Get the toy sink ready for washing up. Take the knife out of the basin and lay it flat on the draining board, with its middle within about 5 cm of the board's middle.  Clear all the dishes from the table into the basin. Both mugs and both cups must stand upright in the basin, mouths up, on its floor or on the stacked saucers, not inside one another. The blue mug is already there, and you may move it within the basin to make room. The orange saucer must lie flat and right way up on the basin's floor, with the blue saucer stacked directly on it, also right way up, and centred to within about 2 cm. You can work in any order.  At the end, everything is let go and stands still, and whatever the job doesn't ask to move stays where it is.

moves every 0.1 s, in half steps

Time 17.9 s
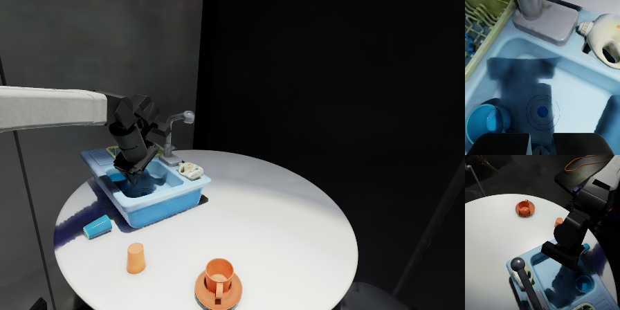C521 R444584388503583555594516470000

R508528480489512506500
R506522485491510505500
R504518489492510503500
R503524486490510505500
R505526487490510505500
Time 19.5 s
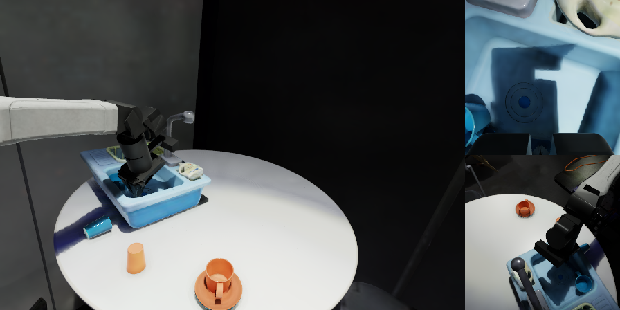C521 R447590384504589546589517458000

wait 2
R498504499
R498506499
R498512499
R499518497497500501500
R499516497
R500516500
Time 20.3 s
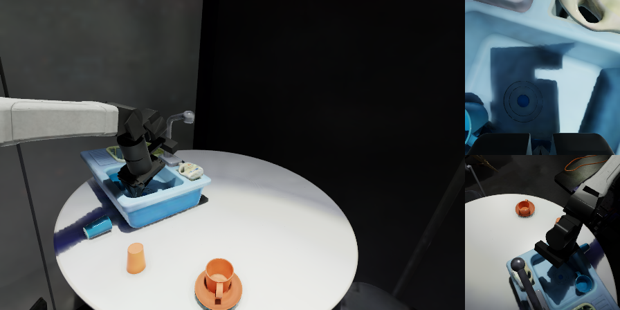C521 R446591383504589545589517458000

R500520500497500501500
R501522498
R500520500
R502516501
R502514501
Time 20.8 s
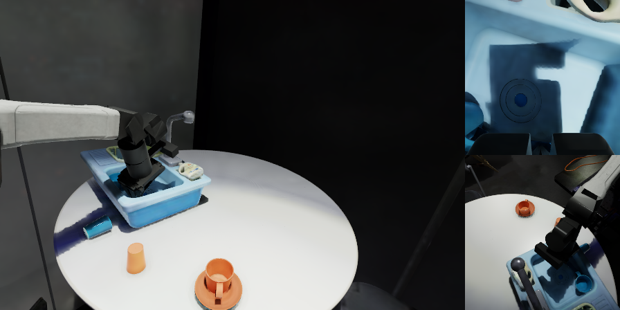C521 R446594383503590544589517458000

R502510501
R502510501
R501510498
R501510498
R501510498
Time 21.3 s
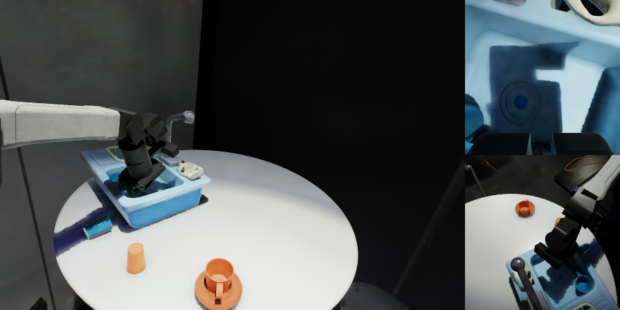C521 R446594383504589545589518458000

R500510496
R500510496
R501516496496504500500
R503524497494506500500
R509524504495522496500
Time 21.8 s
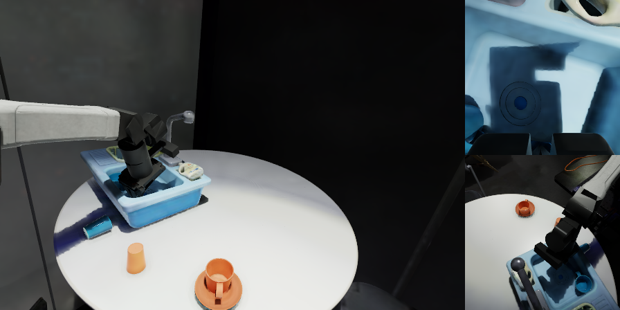C521 R447594384504589545589518457000

R518524509497534490500
R526524515497546486500
R530526516498550482500
R531526519501550477500
R532528523503546471500
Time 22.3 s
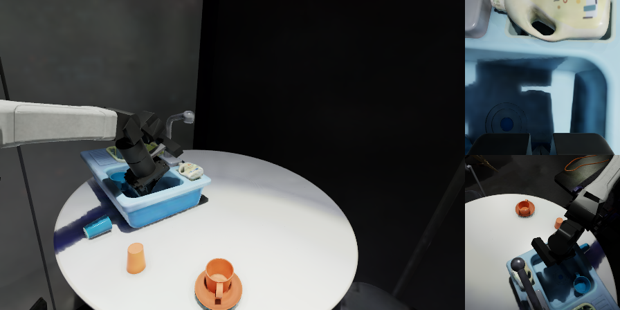C521 R451594386521587544577513437000

R533530526505542465500
R535530527506538462500
R531532521505530465500
R526532510502524473500
R517534500498516484500
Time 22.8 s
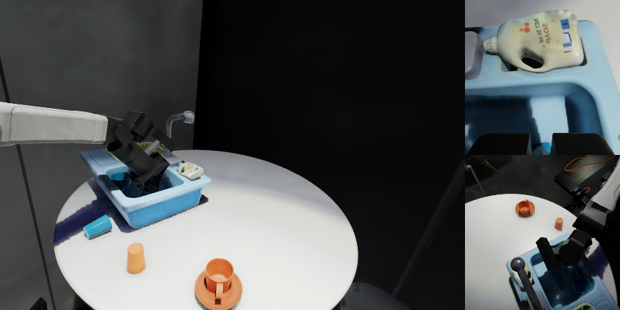C521 R457593393550575544564503423000

R510534491494510493500
R502528490493506497500
R500522489492504499500
R498504493496502499500
R497486497498500499500
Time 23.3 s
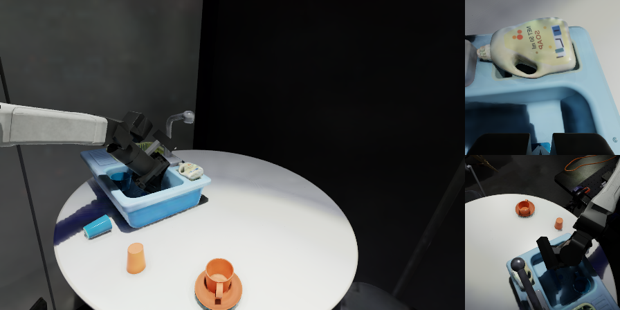C521 R459593394554573543561502421000

R497466501503500499500
R498446506508500497500
R496426509510500495500
R499406514515500495500
R494402526515490495500
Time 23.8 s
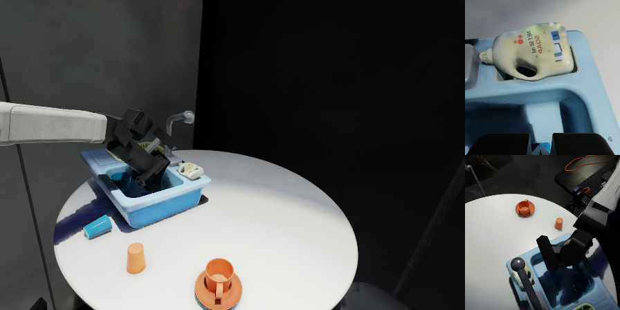C521 R459590394554572543561502421000

R489406534515480495500
R481426538512464496500
R472452538507452498500
R473464537505444498500
R475462542510440497500
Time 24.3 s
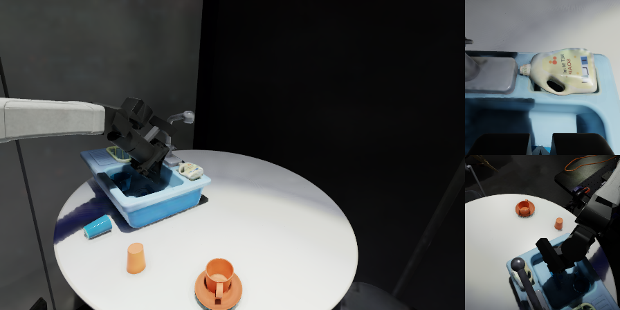C521 R456585399546571554573504432000

R482460540512438496514
R488462536515438495507
R492464531516438493511
R490468526517438494500
R485470522517436494517
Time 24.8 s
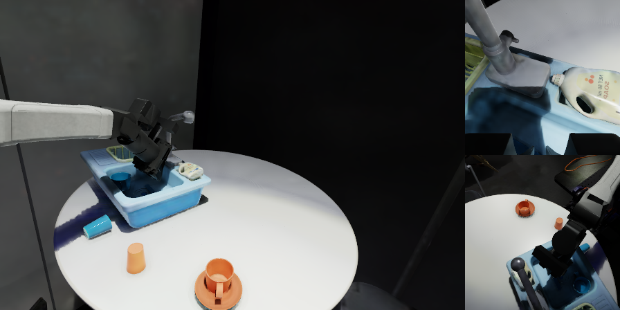C521 R455585404523568570592507463014

R481466521519436495506
R481460521523436492514
R480460518524436492508
R478468513525436491511
R476468512525438491505
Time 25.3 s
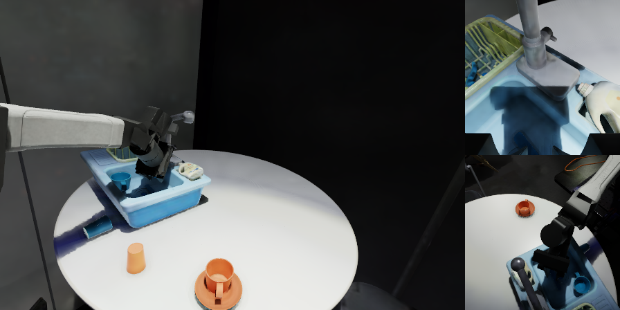C521 R453586406498562578600509496032

R472472511526438489506
R470470512529438488500
R468480511526444489500
R469486507523452490500
R474490507521458491500
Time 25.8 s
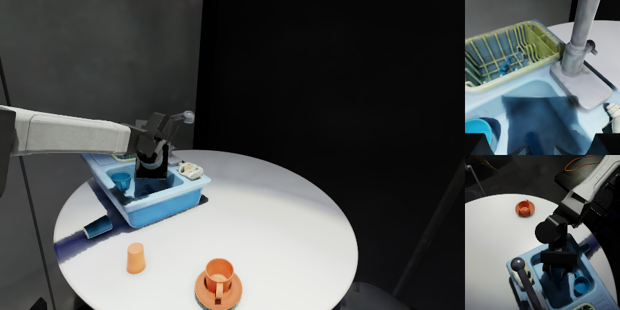C521 R449585407476554581596504527035

R478494506518466492500
R481494505516470491500
R483502504516472493500
R484504502513474494500
R490500505510482495500
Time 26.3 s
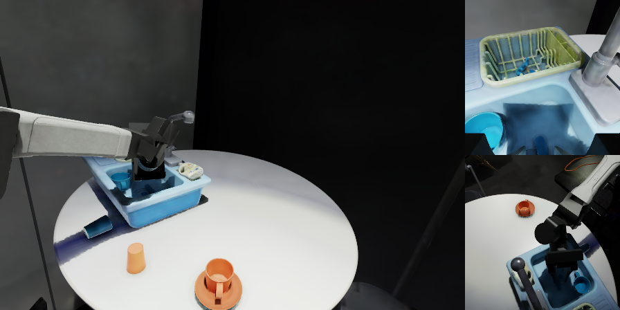C521 R445586407465549580591499541035

R494500504508488497500
R497498503505492498500
R497496503505492498500
R497498503504494500500
R499498504504494500500
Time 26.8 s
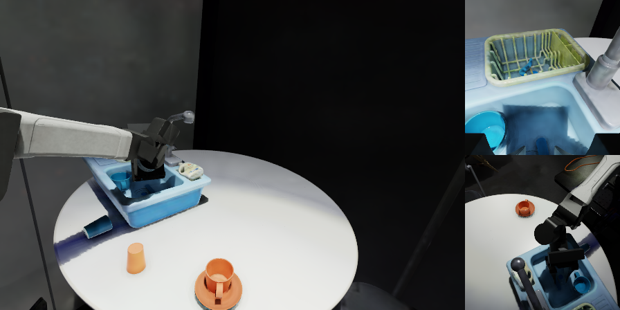C521 R445586407463548579590498544035

hold
R501498503
R503492503
R501488503
R501490503
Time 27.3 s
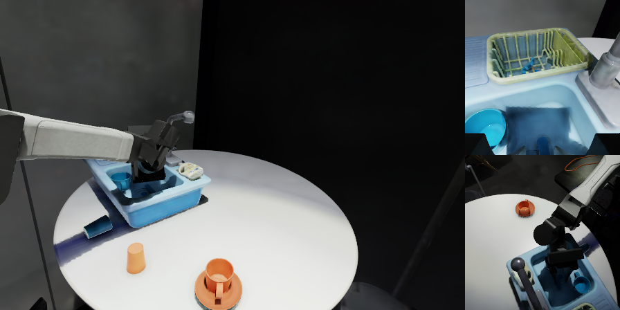C521 R445587407461548579589498545035

R501490503
R501490503
R501492503
R501492503
R501492503
R500494500
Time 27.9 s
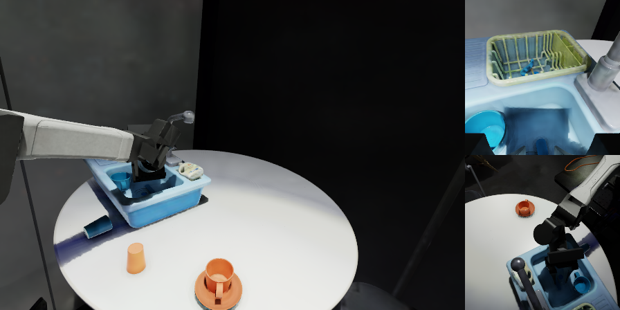C521 R445586407461547579589497545035

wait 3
R502502501
R503506499500498500500
R509516499499496502500
R511526500499492504500
R510528497497494503500
R504544491491494505500
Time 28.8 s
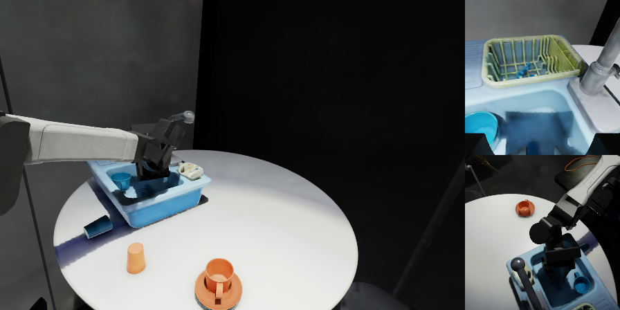C521 R447585409460545580588494547035

R497550486489494506500
R495546490489494506500
R494544489489496506500
R495540490491498505500
R495538490491498505500
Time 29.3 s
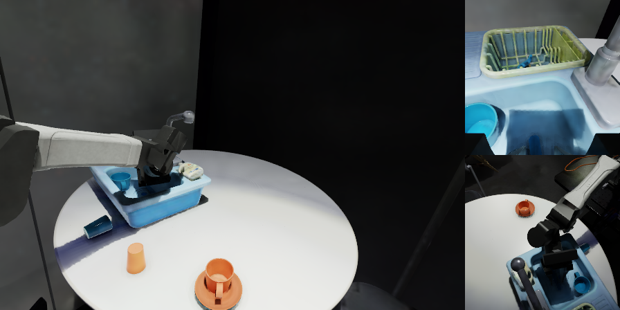C521 R447589408458546578587497548035

R495538490491498505500
R495540490491498505500
R495538490491498505500
R495532490491498505500
R497528490492500503500
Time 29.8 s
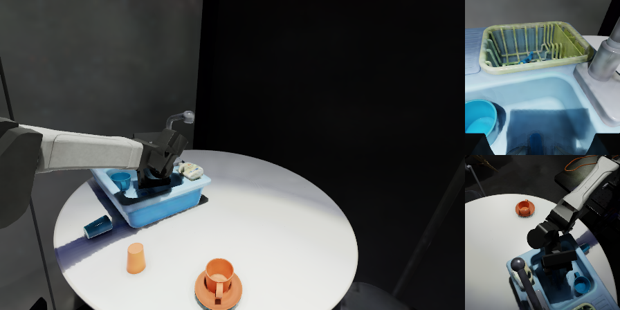C521 R447591408457547577587498549035

R497524490492500503500
R497524492494500504500
R497522492494500504500
R498520493
R498514495
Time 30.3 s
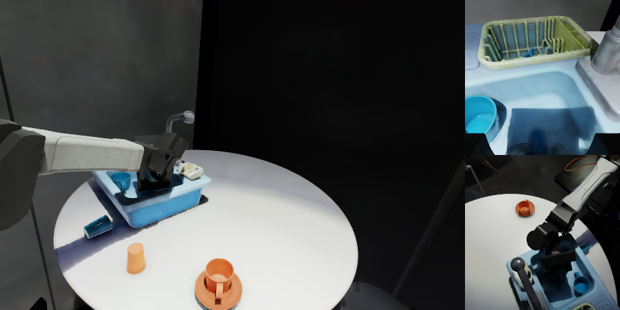C521 R447593407457548577587500549035

R497508497
R497508497
R497508497
R497506497
R497508497
R499506497
R497506497
R499506497
R499506497
R499506497
R499506497
R499506497
R499506497
R499506497
R499506497
R499506497
R499506497
R499506497
R499506497
R499506497498500499490
R499506497498500499490
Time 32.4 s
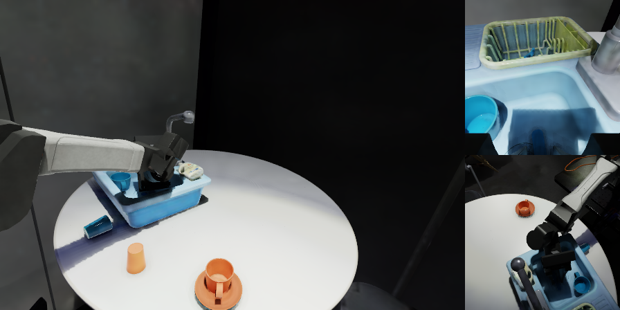C521 R447593407456547577587501550025

R501508498498500499489
R501508498
R504508500497502497494
R503508499
R503508499496502499494
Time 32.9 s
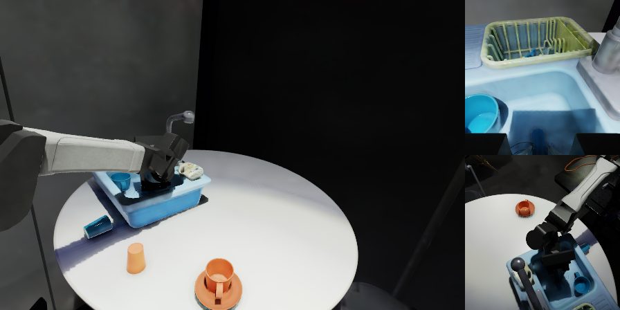C521 R447593407455547576586500550017

R503508499
R503508499496502499494
R503508499496502500495
R503508497496502500494
R503508499496502500504
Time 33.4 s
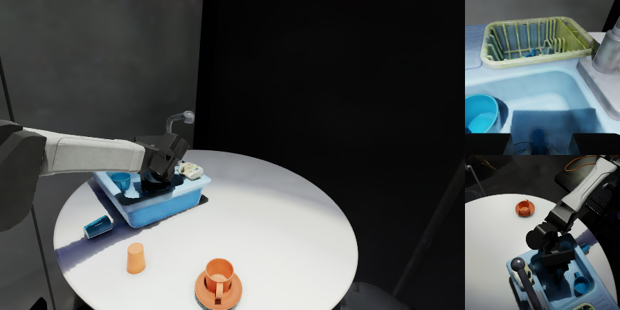C521 R447594407455547576586501550014

R503508499498502499490
R503508499
R503508499
R503508499
R503508499
R504502500
R504496500
R504478500503502497490
R504462501506502496490
R504440501509502493490
R505420504512502492490
R505404504514502491490
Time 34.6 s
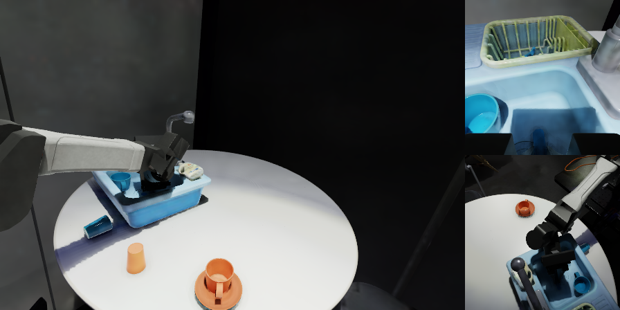C521 R447593407456548576587501550014

R506388507519502490490
R505382509521500489490
R504378512524498488490
R502378516526498489490
R502380518528496489490
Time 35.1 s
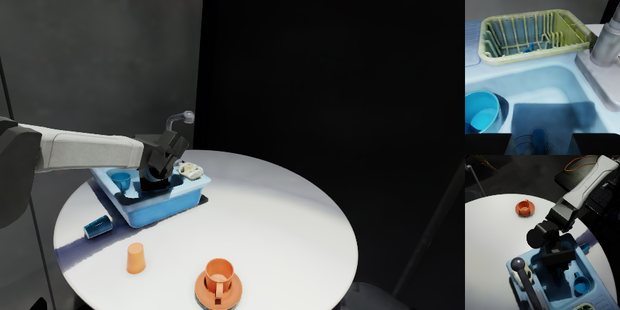C521 R448593405458551575588502547014

R503380520530496490490
R503380520530496490490
R502380522530496490490
R502380522530496490490
R502384522530494490490
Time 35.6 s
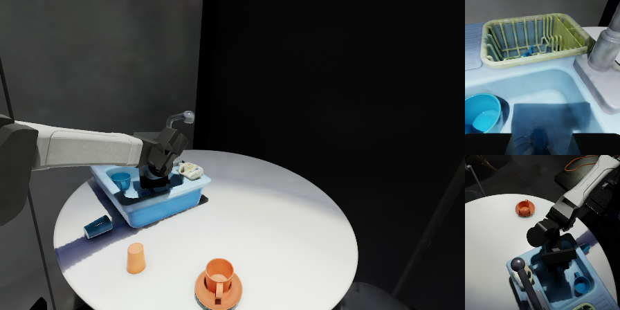C521 R448591405459551576588501547014

R503396520527496491490
R500420517522496494490
R499454513514496497490
R498488506506498500490
R499510502
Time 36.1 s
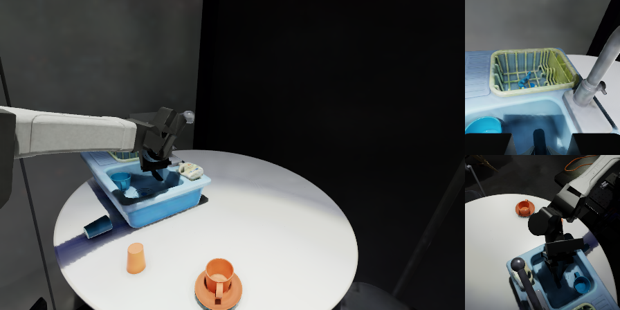C521 R448576408459542581587491548014

R498516499
R499516497
R499518497
R499516497
R499516497
R501516498
R501514498
R501512498
R501512498
R500512500
R500510500
R500510500
R500510500
R484482509502498507490
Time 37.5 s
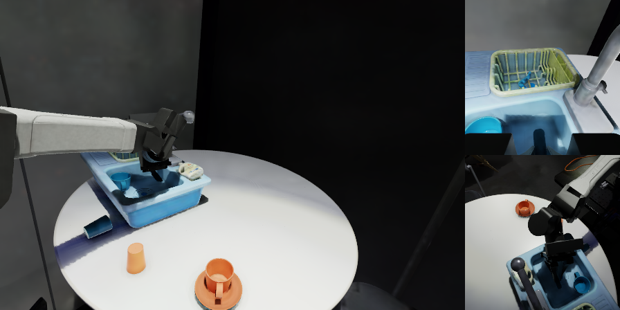C521 R448577408459542581587492548014

R467454517506496513490
R440426532512492518490
R413402547517490522490
R396410552517490517490
R393424553516490515490
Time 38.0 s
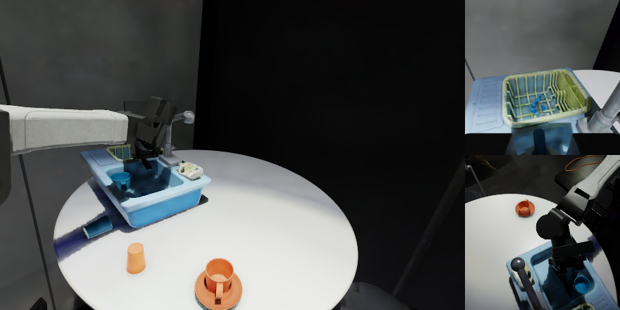C521 R436569414453535581586499551013

R404442546513492511490
R417456542512496509490
R426466542511500504490
R428480541510502502490
R425496537507504498490
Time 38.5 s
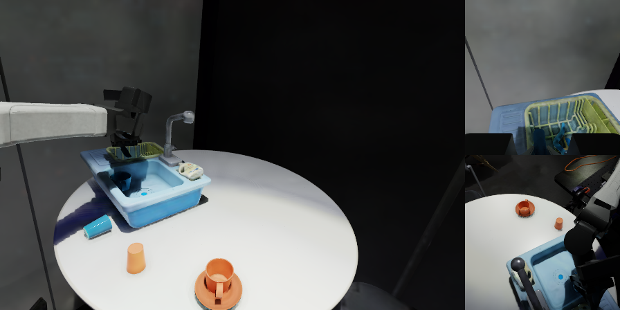C521 R420564420447529580584501555013

R424512535503506497490
R433518528500506496490
R453506522501506496490
R469504520502506494490
R478510517502508494490
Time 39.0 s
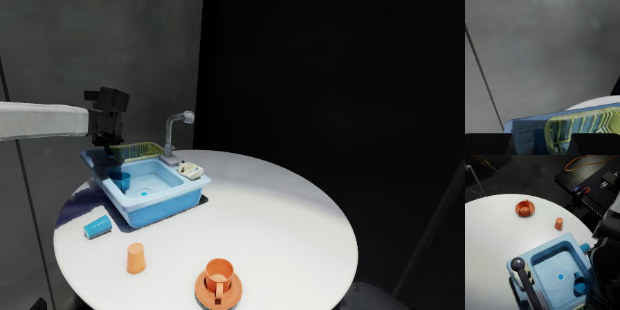C521 R405567424447531579583501556013

R482514514500508494490
R482516512500506496490
R479512511
R479510509
R486512508501504496490
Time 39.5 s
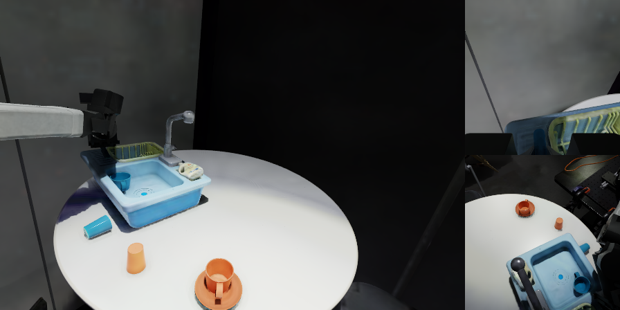C521 R402570425449533580584500554013

R491516507499504497490
R493514508
R494508509
R495504507
R495500507
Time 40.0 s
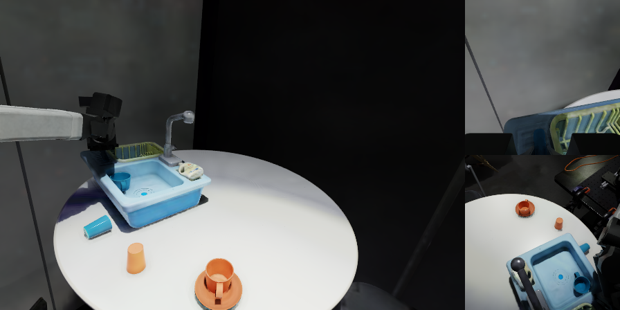C521 R401573426450534580585500553013

R495500507
R494500504
R494500504
R494500504
R497496503
